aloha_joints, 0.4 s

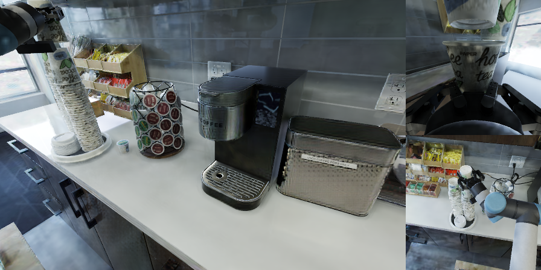R joints -184 -106 93 -8 43 15, 477 284 519, 69 69 24, -71 71 0, 61. Camera 169 -544 457, 71 52 -48, 58 -81 -3
[-3.209, -1.853, 1.631, -0.133, 0.749, 0.268, 0.72]

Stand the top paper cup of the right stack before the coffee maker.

[-3.272, -1.899, 1.682, -0.205, 0.720, 0.336, 0.72]
